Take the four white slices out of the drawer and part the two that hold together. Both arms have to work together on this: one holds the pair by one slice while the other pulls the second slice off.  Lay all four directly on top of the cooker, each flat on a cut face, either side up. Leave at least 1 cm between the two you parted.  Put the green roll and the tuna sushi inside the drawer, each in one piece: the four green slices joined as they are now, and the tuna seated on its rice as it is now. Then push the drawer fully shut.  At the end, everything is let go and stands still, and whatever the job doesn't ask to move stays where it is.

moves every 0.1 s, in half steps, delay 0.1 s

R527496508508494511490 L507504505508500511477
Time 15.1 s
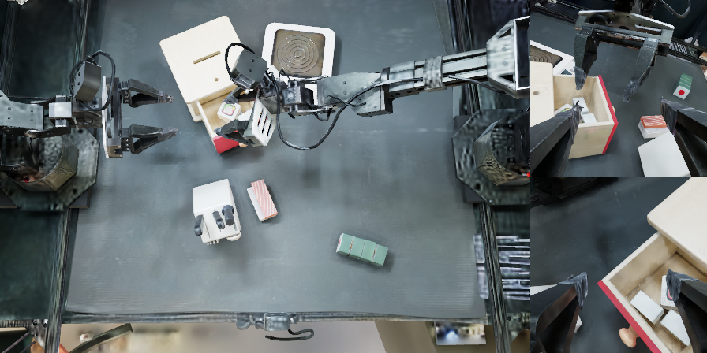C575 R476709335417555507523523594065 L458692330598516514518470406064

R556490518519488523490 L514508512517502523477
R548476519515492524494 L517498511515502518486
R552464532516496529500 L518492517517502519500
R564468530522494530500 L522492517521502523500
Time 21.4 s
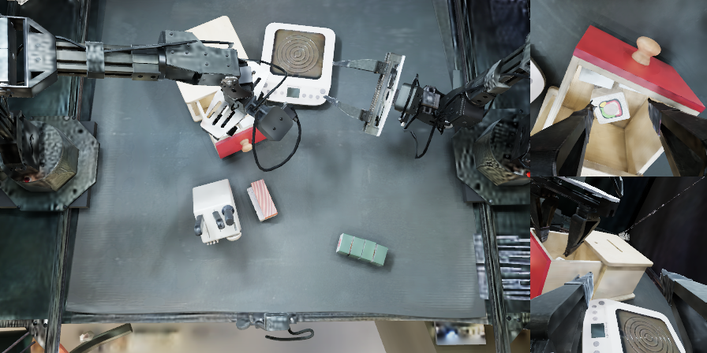C575 R526699350404488525527457586055 L485718337503600501442503419042

L493500507505498505500
L486488524513496506500
L483476534517494507500
L482468540518494505500
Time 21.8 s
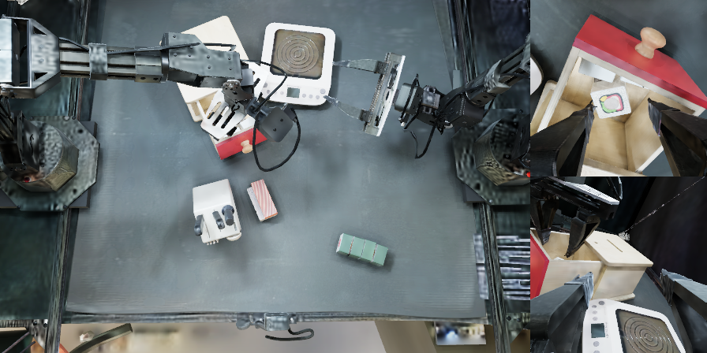C575 R526699350404488525527457586055 L483718340499600506444504418042

L490472529512496502500
L495478518507498497500
L499484510
L499484508
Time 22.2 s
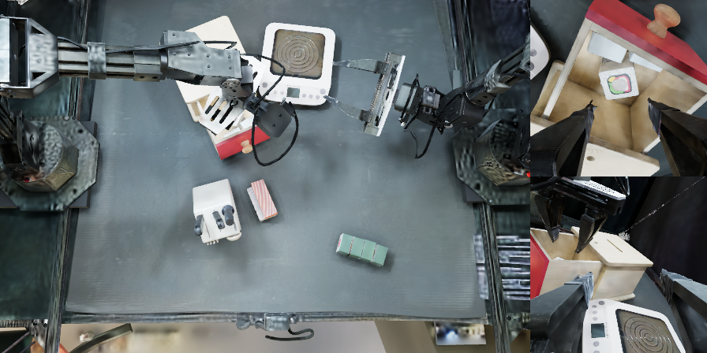C575 R526699350404488525527457586055 L482716342497599511444507417042

L499488508
L499488508
L497492506
L497496506
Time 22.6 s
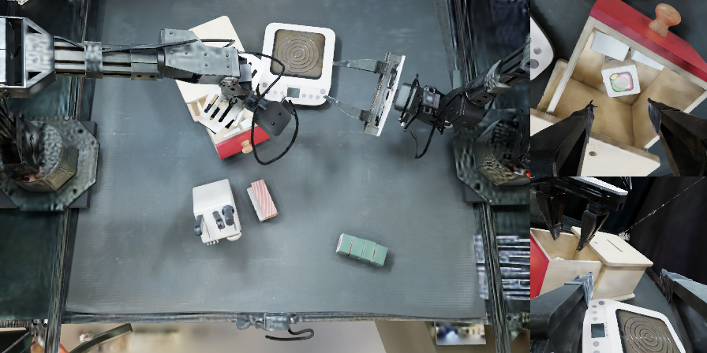C575 R526699350404488525527457586055 L482714343499599511444509417042

L497498504
L497500504
hold
L498502502
hold
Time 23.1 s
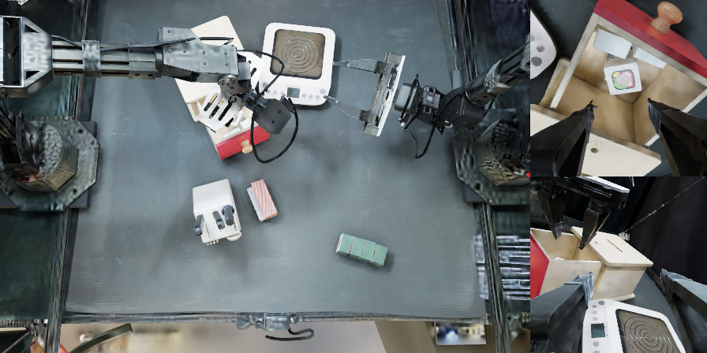C575 R526699350404488525527457586055 L482714343499599511445509417042

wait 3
L498514500
L498526502
L498530502500498502500
L497530504
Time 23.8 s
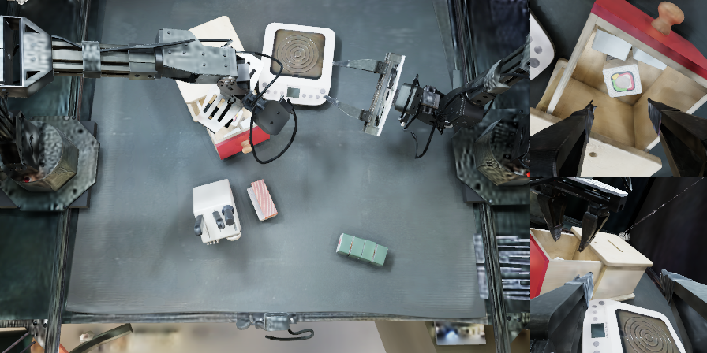C575 R526699350404488525527457586055 L481716343500599511445509417042

L496526501
L496528501
L498530500
L498532500
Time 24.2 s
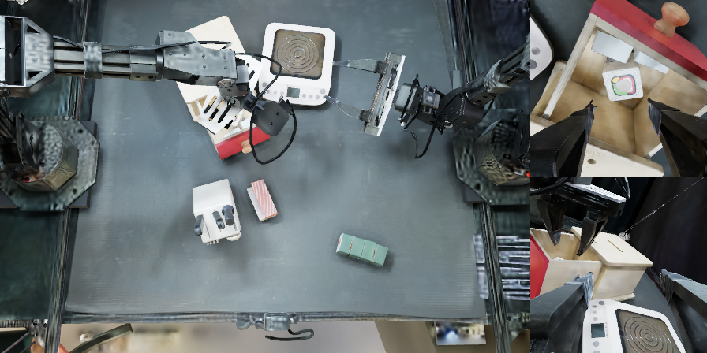C575 R526699350404488525527457586055 L481718343500599511445509417042

L498532500
L498528500
L498522500
L498518500
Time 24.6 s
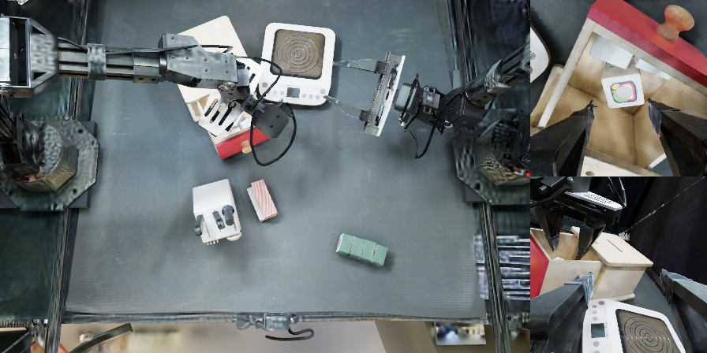C575 R526699350404488525527457586055 L481720343500599511445509417042

L498516500
L496516499
L496516499
L498510500
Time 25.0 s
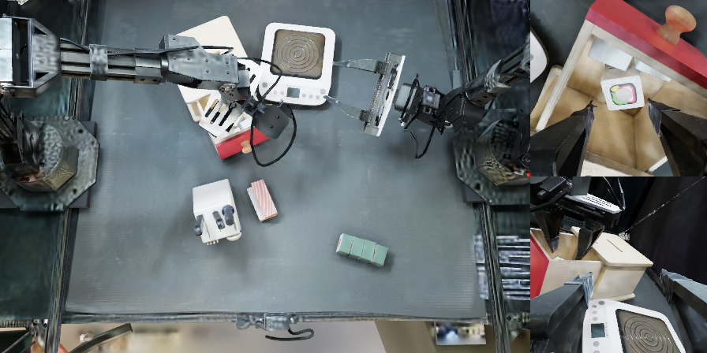C575 R526699350404488525527457586055 L481722343499599511445509417042

L500506500
hold
hold
hold
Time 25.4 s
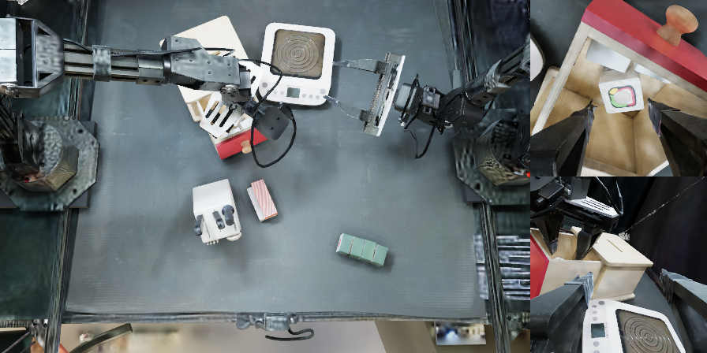C575 R526699350404488525527457586055 L481723343498599511445508417042

hold
L502504500
L502510500
L500516500
L498520500
L496514499
L496514499
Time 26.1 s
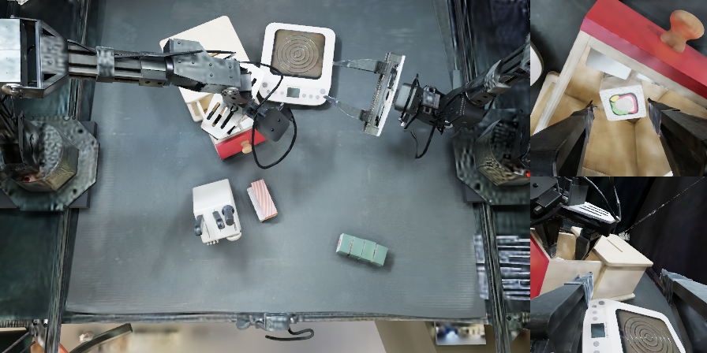C575 R526699350404488525527457586055 L481725343498599511445509417042

L498514500
L498512500
L498508500
L496504499
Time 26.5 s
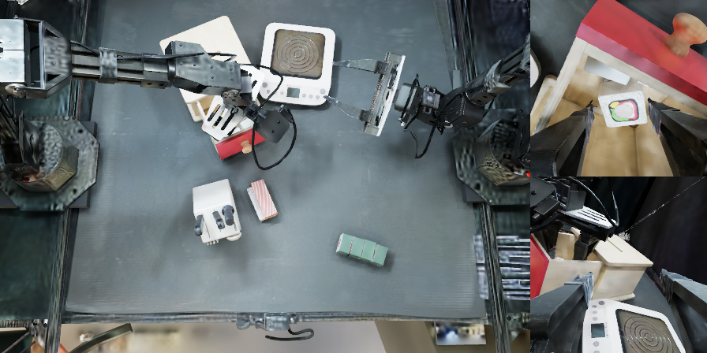C575 R526699350404488525527457586055 L481727343498599511445509417042

L496504499
L498504500
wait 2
L498502500500500500494
L498502500500500500494
L498500500500500500488
L498500500502500500494
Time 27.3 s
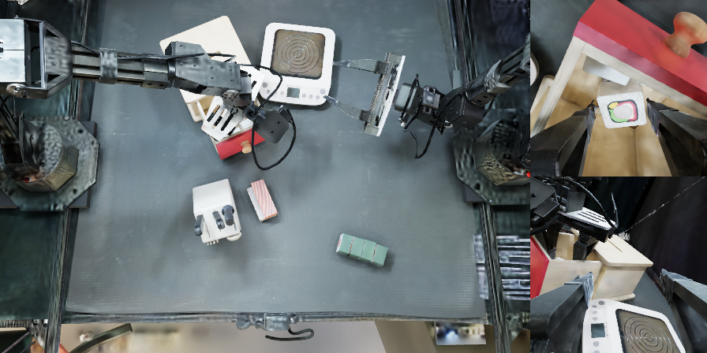C575 R526699350404488525527457586055 L481727343498599511445509417040

L500500500502500500494
L500488502500500500494
L502478502500500500504
L503448505
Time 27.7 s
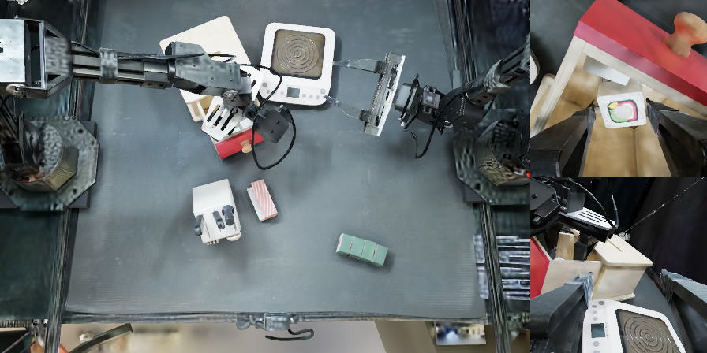C575 R526699350404488525527457586055 L480727344497599512446508416039

L506420503
L514406504501502494500
L514398504501502492500
L512394504501502492500
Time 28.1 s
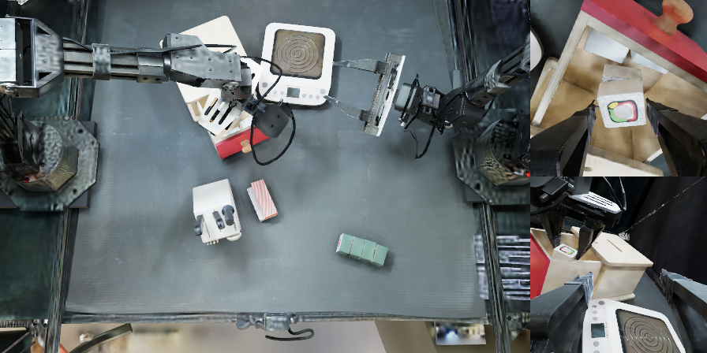C575 R526699350404488525527457586055 L480717344494599512446507416039

L512394502501502492500
R470500498497488506500 L514412502503498478500
R444502496497474510500 L516430500505496464500
R426498497498468516500 L516446502507492453500
